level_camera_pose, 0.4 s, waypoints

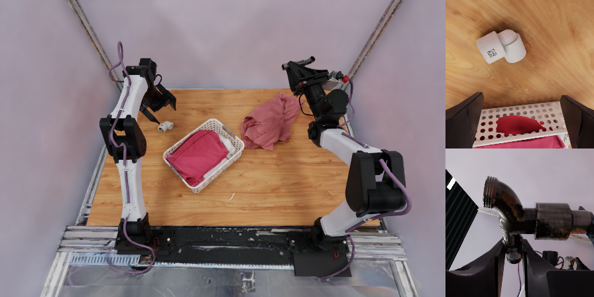R 216 479 591, -31 -35 88, -10 94 33, 19. L -265 743 617, -1 97 23, 70 -16 70, 87. Camera 855, -1 86 51, 100 2 0
R554620398469465588490594533019 L434686404499597523570484570087

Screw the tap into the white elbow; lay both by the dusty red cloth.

R554617395468460586489592539000 L432694401500599515569489572088
